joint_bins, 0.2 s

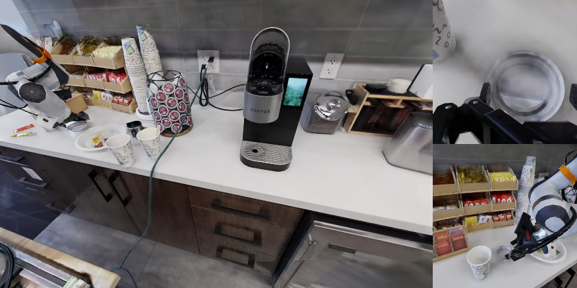R joints 20 38 14 -105 141 175 21, 582 362 35, 47 49 -73, 72 -70 -1, 88. Camera 57 -590 495, 75 26 -61, 31 -95 -3

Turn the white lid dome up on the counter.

131 129 124 127 130 125 127 255
